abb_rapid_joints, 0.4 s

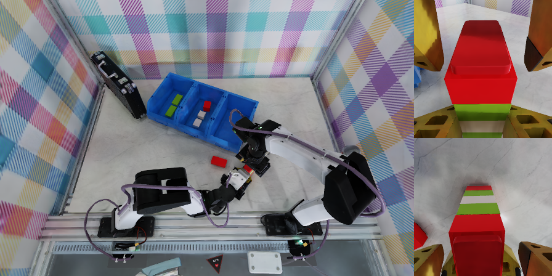R joints 36 86 60 -64 0 81, 202 -160 89, 0 -1 -100, -70 -71 0, 64. L joints -79 123 44 62 -33 -9, 185 -140 49, 70 -67 -25, -69 -72 -1, 31. Camera -109 -2 852, 50 1 -87, -1 -100 -1
T_ROB_R: MoveAbsJ [35.7,85.9,59.9,-63.6,0.4,80.5], vmax, fine, tool0;
T_ROB_R: g_MoveTo 64.4;
T_ROB_L: MoveAbsJ [-78.7,123.2,43.8,62.4,-33.5,-9.0], vmax, fine, tool0;
T_ROB_L: g_MoveTo 30.9;

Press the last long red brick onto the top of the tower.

T_ROB_R: MoveAbsJ [35.8,84.5,65.5,-71.0,0.4,80.7], vmax, fine, tool0;
T_ROB_R: g_MoveTo 65.9;
T_ROB_L: MoveAbsJ [-78.7,123.3,43.6,62.3,-33.5,-9.0], vmax, fine, tool0;
T_ROB_L: g_MoveTo 65.2;
